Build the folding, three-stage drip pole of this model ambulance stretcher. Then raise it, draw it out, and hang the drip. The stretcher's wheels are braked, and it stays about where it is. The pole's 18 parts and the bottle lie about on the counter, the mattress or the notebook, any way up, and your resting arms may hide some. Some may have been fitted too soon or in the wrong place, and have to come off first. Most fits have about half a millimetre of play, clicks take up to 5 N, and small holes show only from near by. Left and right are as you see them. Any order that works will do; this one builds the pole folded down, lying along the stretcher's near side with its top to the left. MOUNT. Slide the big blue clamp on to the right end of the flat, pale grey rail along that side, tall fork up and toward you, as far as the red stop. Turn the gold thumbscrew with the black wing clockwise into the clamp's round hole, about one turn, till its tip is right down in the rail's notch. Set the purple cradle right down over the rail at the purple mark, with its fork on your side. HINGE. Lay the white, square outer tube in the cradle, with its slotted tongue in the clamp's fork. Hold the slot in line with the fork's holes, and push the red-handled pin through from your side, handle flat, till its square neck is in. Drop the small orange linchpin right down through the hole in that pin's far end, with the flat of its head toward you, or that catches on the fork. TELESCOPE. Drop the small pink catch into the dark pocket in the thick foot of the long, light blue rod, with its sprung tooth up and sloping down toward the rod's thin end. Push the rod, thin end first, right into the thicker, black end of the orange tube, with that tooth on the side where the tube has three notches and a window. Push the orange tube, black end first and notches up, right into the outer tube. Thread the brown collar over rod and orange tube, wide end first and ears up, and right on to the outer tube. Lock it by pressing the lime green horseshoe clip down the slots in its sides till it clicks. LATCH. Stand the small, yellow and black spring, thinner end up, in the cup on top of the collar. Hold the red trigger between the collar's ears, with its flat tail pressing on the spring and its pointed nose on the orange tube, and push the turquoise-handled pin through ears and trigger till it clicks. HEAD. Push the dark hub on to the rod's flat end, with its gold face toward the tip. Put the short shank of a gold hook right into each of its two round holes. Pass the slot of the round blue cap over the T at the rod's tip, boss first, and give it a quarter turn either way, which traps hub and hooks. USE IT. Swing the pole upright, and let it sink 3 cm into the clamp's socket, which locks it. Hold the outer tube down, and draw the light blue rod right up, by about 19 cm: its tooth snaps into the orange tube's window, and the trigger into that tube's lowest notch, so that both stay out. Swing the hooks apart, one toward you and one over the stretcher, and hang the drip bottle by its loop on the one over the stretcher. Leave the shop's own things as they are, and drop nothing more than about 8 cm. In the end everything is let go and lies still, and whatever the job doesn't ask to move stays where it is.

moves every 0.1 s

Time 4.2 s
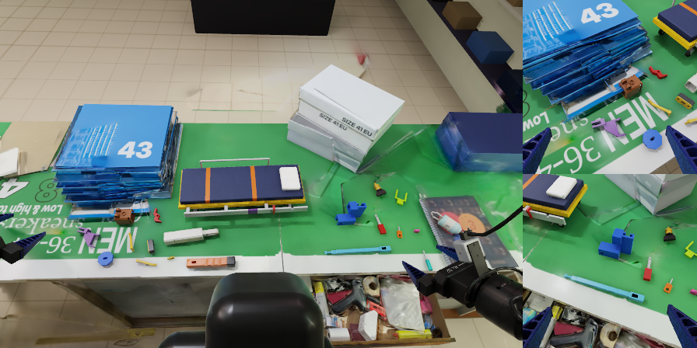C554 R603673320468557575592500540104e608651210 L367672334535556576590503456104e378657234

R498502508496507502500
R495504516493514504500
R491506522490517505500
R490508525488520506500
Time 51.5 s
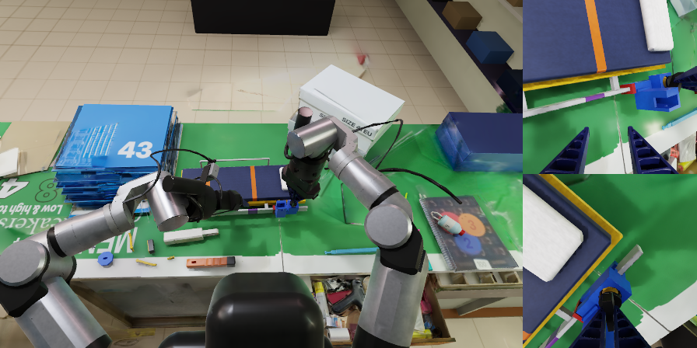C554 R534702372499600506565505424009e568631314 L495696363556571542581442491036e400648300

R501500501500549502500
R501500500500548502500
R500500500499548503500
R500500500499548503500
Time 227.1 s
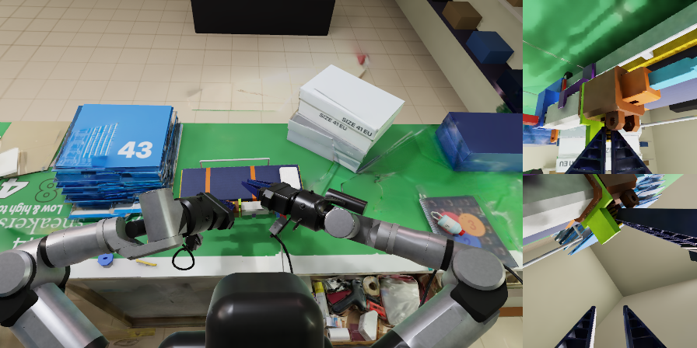C554 R495676371418526550444447436027e607644296 L487693361541574553422498563007e397650297

L500501500500500500505
hold
hold
hold
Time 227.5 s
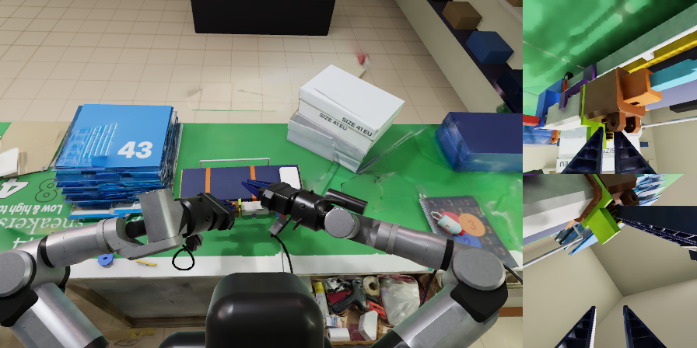C554 R495676371418526550444447436027e607644296 L487693361541574553422498563011e396649296

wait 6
L495490493
L489481487
L486472483
L485471481
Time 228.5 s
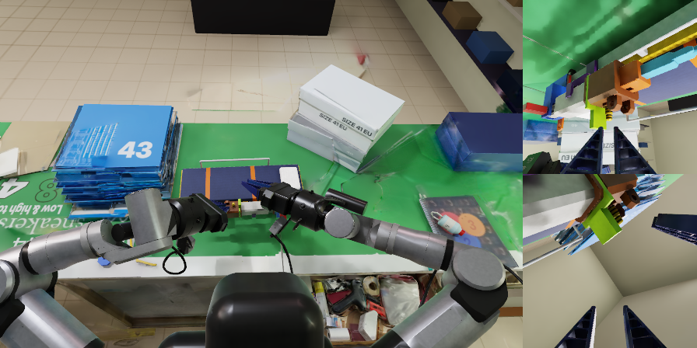C554 R495676371418526550444447436027e607644296 L483686356541575552422499563011e393646291

L480477485498497501500
L474485490495494502500
L458494498492490504500
L444501504490486505500
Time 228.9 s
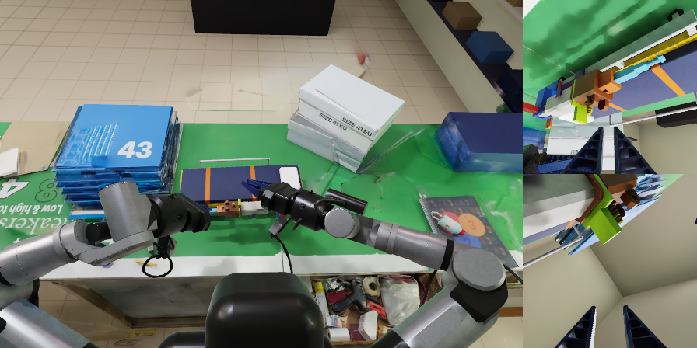C554 R495676371418526550444447436027e607644296 L469682352533581549416501554011e390642285

L440512512489485504504
L442521517489486504500
L444530520489487504505
L447532521490488503500
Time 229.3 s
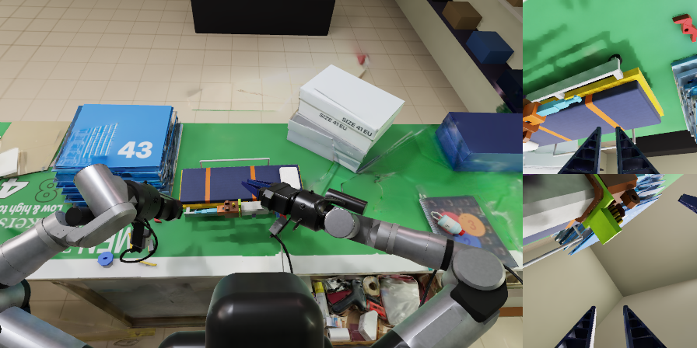C554 R495676371418526550444447436027e607644296 L446691359519589541407503538016e388643282

L450538522490487503505
L453541523490487504500
L460543521490489504500
L464542520490489503500
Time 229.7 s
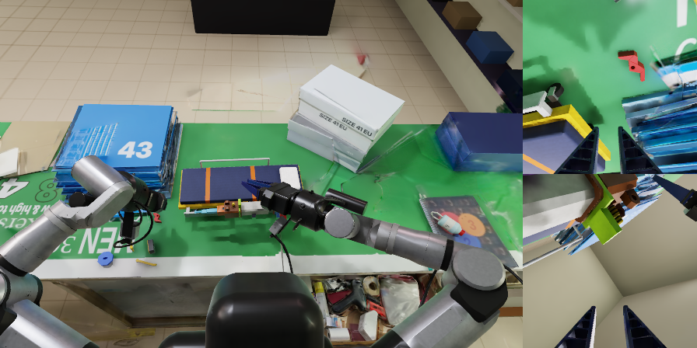C554 R495676371418526550444447436027e607644296 L430705367510594532403502524019e389648287

L472539515491490503500
L478534512493491502500
L486525508495494502500e509503511
L489519506496495502500e508499509
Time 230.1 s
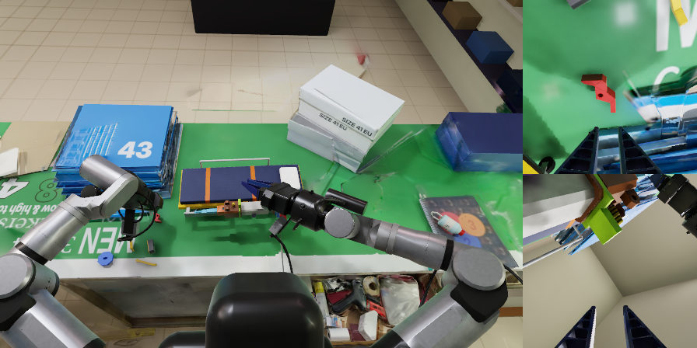C554 R495676371418526550444447436027e607644296 L420720373502598522401500511019e393652294

L496507504
L499501501
hold
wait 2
L500507502501501499500
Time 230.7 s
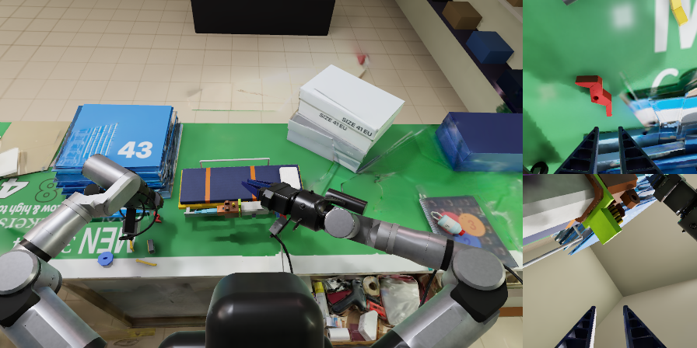C554 R495676371418526550444447436027e607644296 L420722374502598522401500510019e394653295

L500513504
L499516502
L500513502
L500507501
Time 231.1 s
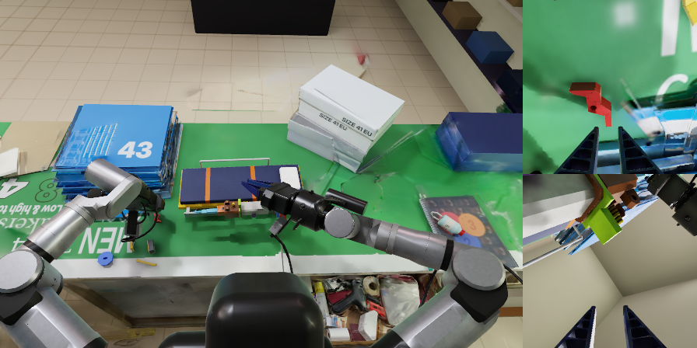C554 R495676371418526550444447436027e607644296 L420727375503598522401500510019e394654295

L500506501
L500506501
L500507501
L500507501500500499500
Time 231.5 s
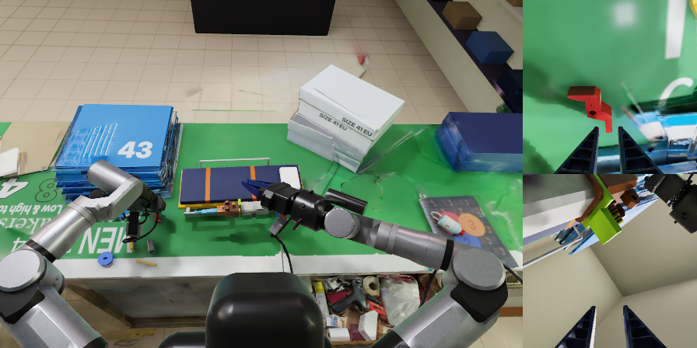C554 R495676371418526550444447436027e607644296 L420728375503597522401500510019e394655296

L500507501e501497501
L499507501e502496501
L498503502
L499501500500500500480
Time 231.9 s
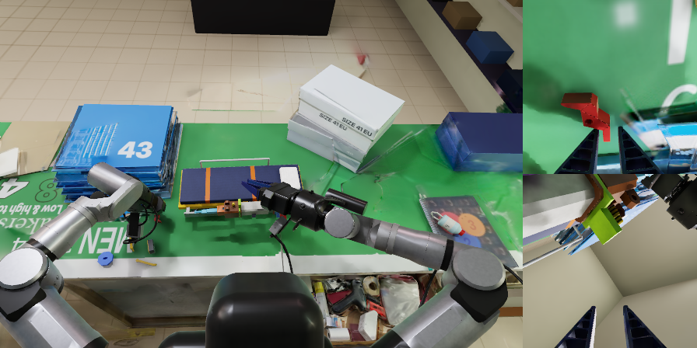C554 R495676371418526550444447436027e607644296 L419731376503597522401501510014e395655296

L501500500500501500480
L501500500500501500492
hold
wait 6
R512502498499500498500 L501489500
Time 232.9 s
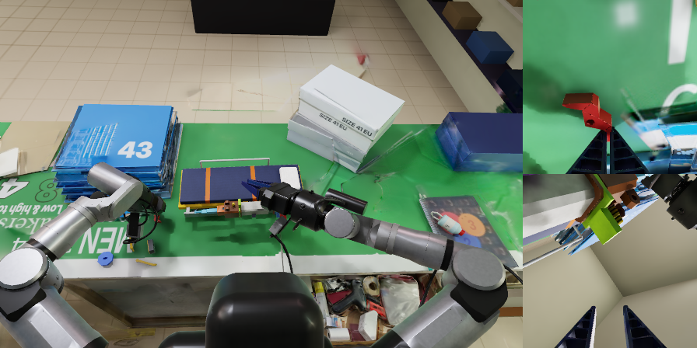C554 R496676371418527550444447436027e608644295 L420731375503598522401501511005e395654296

R524503496499501496500 L502479499
R533503495499501494500 L509480492501502500496
R534504493499500494500 L516487483500503500496
R528503495499500496500 L531492470499507501496
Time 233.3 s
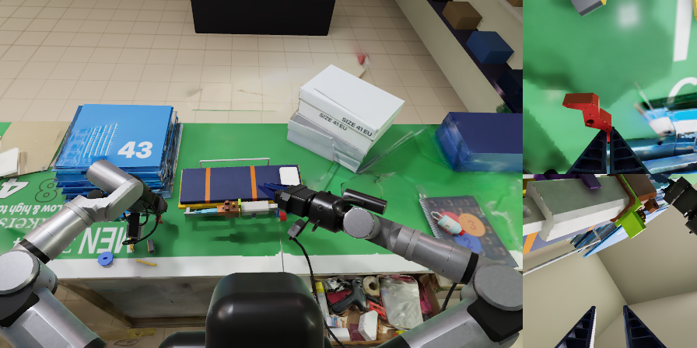C554 R508677369420534550440450438027e613642287 L425724371504598522401501514005e394651294

R520502496499500497500 L542492463500509501496
R510501498 L551494459500512501496
R504500500 L552495460500513501496
L556497464500513500496
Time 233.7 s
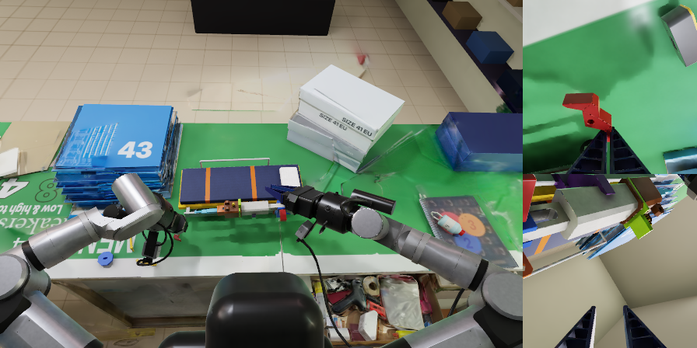C554 R512678368421536550439451438027e614641284 L445722355507598521404501528005e394648293

L557499468500513500496
L560501474500514501496
L561503479500514501496
L562506487500514501496
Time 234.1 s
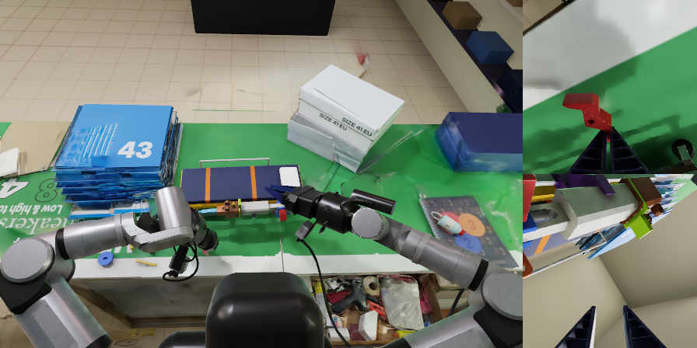C554 R512678368421536550439451438027e614641284 L470723346510598519411500546005e403649302

L560508494500514501496e542498530
L551509501500511501496e541497524
L543509506501509501496
L532511508500507500496
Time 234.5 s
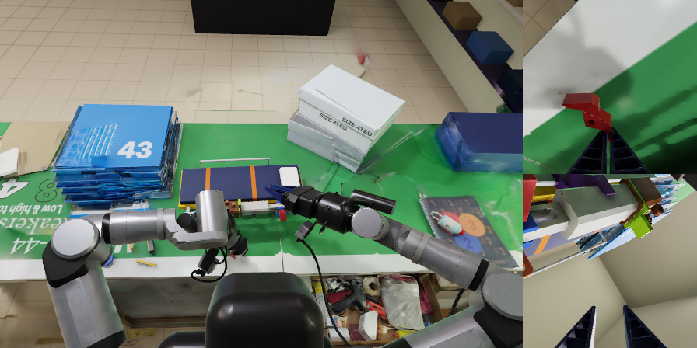C554 R512678368421536550439451438027e614641284 L489726345512598517419499559005e417649311

L524510508500505500496
L511510505
L504511501
L499508501e502497500
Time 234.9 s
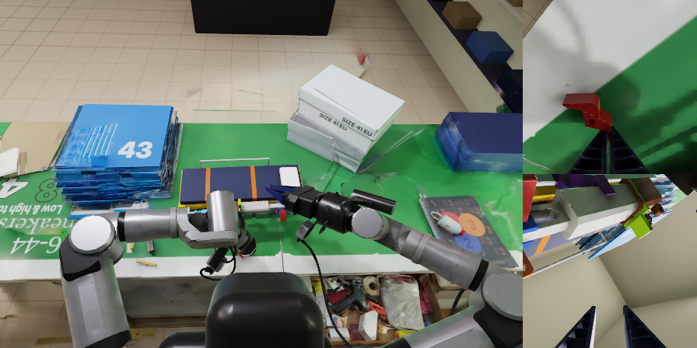C554 R512678368421536550439451438027e614641284 L496731347513598517422499563005e423651314

L499504500e502495500
hold
hold
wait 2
L500500501500500500514
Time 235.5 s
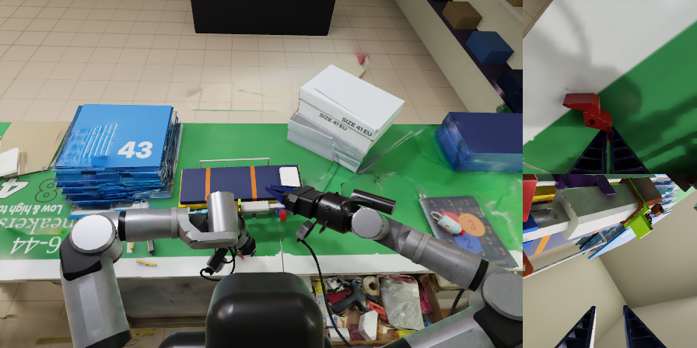C554 R512678368421536550439451438027e614641284 L495731347513598517422499563006e423650314

L500500500500500500508
hold
hold
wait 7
L499489499
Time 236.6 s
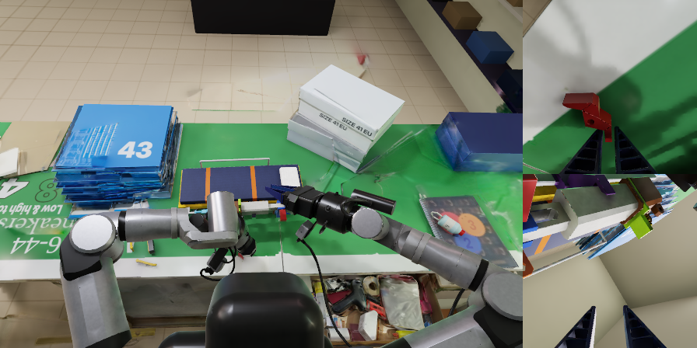C554 R512678368421536550439451438027e614641284 L495731347513598517422499563013e423650314

L497478497
L497470496
L497469495
L498474497
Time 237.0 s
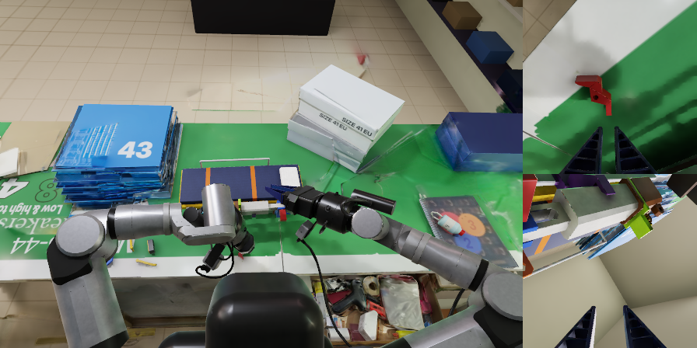C554 R512678368421536550439451438027e614641284 L494720345513598516422500562013e421644312

L498480498e499482493
L498490498e500484495
L499497501
L500507500500500500508
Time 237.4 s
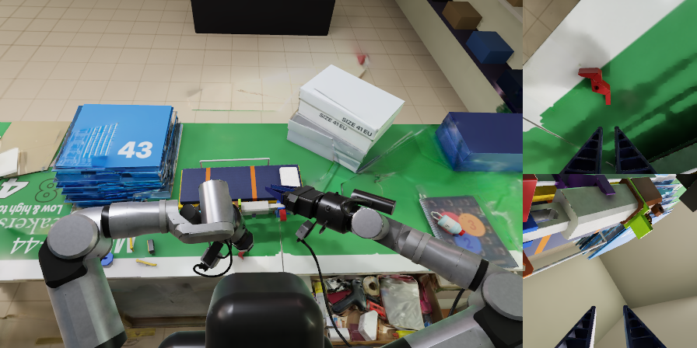C554 R512678368421536550439451438027e614641284 L493716345513598517422499562014e421640310

L501511501500500500508
L501514501499499500506
L501513501
L500508501
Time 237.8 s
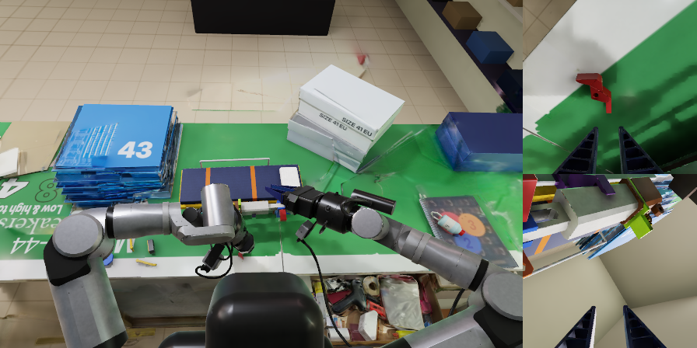C554 R512678368421536550439451438027e614641284 L494720345513598517422500562020e421642311

L500503500e501497499
Le501496499
hold
hold
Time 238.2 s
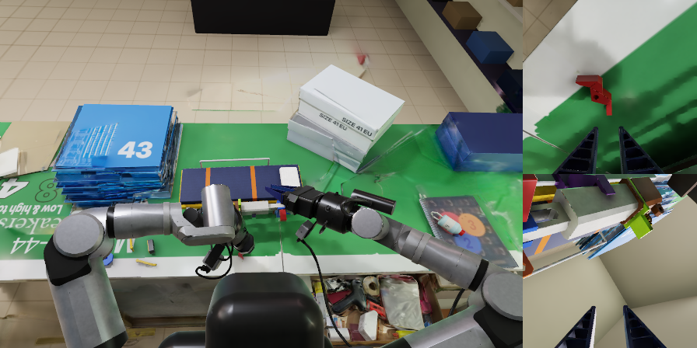C554 R512678368421536550439451438027e614641284 L494721345513598517421500562021e422641311

hold
L501508502
L502514503501500500500
L501516502
L501512501
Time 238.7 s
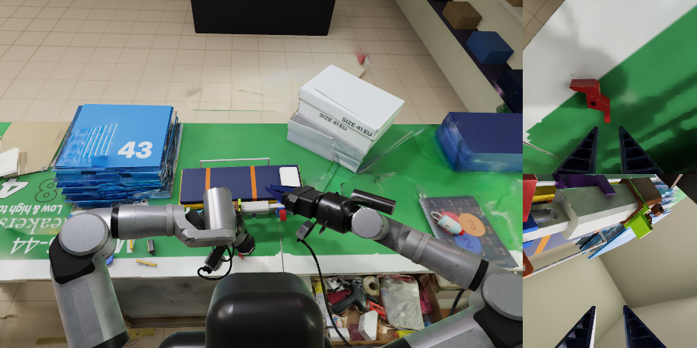C554 R512678368421536550439451438027e614641284 L495726346513598518421499562021e422643312

L501507500
L501506501
L501507502
L500508501
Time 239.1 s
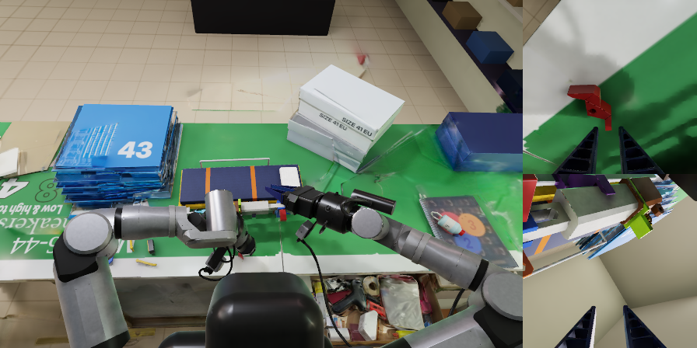C554 R512678368421536550439451438027e614641284 L495728347513598518422499562021e423645312

L500506501
L501506501
L501507501
L500505500
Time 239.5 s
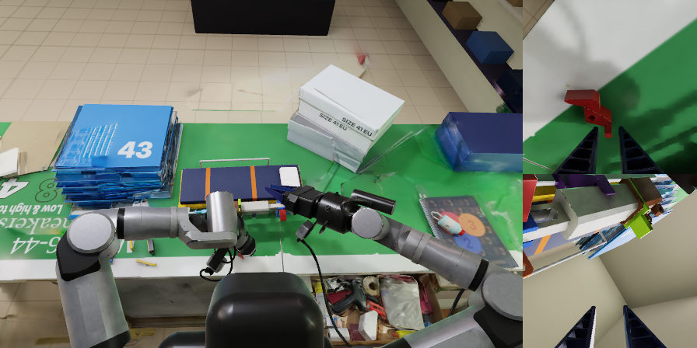C554 R512678368421536550439451438027e614641284 L495730347513598518422499562021e424646313

L500502500500499500479
L500501500501499499479
L500501500501500500491
hold
